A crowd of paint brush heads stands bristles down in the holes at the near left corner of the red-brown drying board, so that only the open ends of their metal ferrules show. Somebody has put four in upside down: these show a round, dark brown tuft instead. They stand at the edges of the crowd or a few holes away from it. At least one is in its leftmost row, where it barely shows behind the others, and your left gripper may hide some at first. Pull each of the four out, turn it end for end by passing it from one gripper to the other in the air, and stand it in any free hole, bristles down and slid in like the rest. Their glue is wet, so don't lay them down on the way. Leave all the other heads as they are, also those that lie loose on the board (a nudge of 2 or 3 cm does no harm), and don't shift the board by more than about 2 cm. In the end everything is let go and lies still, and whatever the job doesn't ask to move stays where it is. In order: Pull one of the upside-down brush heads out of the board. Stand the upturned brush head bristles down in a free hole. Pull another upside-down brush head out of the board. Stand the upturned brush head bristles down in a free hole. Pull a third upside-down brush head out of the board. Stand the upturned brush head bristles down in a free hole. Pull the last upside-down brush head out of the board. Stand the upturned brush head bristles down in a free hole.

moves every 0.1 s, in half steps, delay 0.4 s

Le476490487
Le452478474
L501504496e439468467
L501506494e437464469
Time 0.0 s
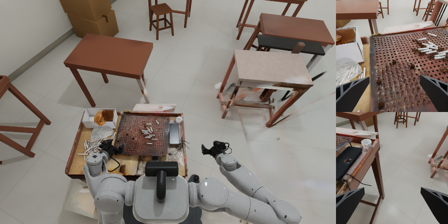C556 R577778380480558579596498526089e619701267 L424776381523558578596498473090e436764261

L501508494e438462471
L503506495e440458476
L501508494e431452476
L501508496e427444479
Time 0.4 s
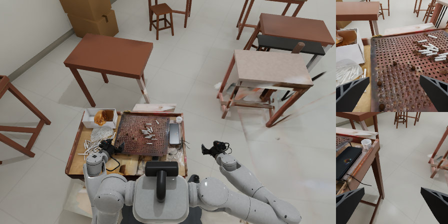C556 R577778380480558579596498526089e619701267 L424775382523557579596498474090e428760257

L501508496e424440483
L501506496e424434485
L501506496e424430491
L502506498
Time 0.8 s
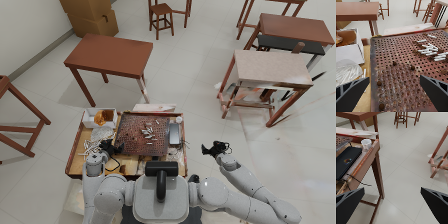C556 R577778380480558579596498526089e619701267 L424775382523557579596498473090e417753252

L502504498
hold
hold
hold
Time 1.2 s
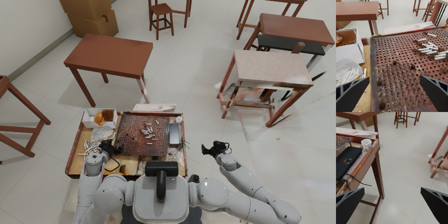C556 R577778380480558579596498526089e619701267 L424776381523558578596499472090e408745250

hold
hold
R485498501498496508460 L507500506494496501460
R471498502497492514460 L514500509487494502460
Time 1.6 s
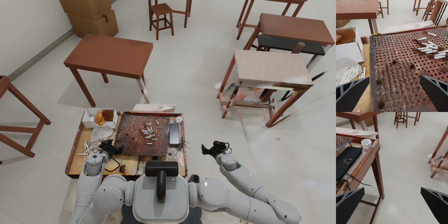C556 R577778380480558579596498526089e619701267 L424776381523558578596498473090e406743250

R451494509496488520460 L534500521483494503460
R435492509495484524466 L543508529479492504460e478532581
R454494507499490516478 L537496528489498502467e471510562
R454496507500492512491 L532502525491500502483
